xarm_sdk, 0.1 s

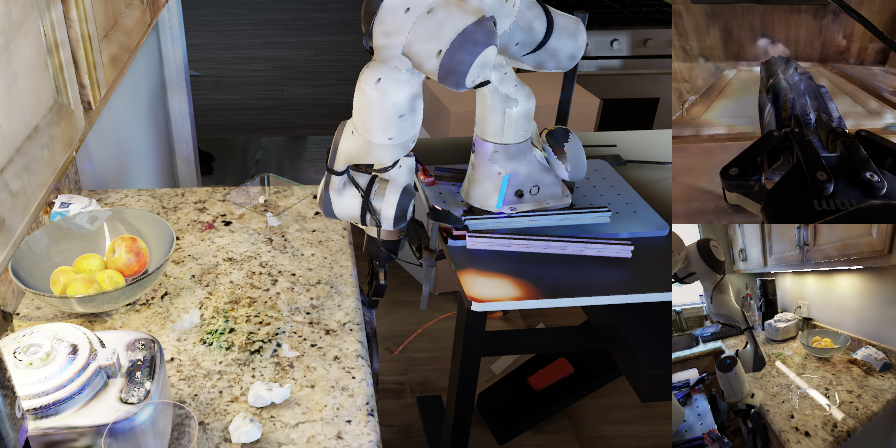R 252 27 -132, 13 6 -99, 4 100 7, 25. Camera 468 1233 796, -10 -85 -51, -99 11 0
arm.set_servo_cartesian([252.3, 26.6, -132.1, 176.2, 7.1, 176.9])
arm.set_gripper_position(245)

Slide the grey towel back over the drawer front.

arm.set_servo_cartesian([248.8, 27.3, -115.7, 176.3, 4.0, 176.8])
arm.set_gripper_position(250)
